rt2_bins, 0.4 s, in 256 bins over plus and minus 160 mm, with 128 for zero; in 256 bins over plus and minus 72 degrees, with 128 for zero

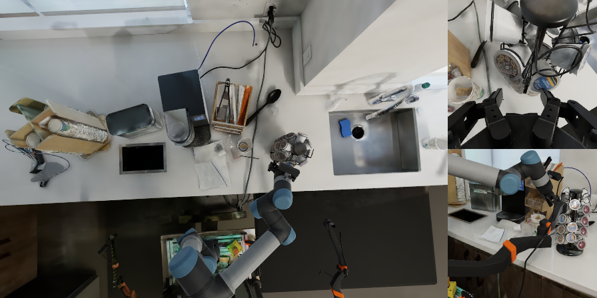R 514 -429 260, 46 -23 -86, -46 -89 -1, 64. Camera 547 -138 1470, 6 0 -100, -7 -100 0

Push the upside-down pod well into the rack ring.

0 132 125 126 128 128 128 62
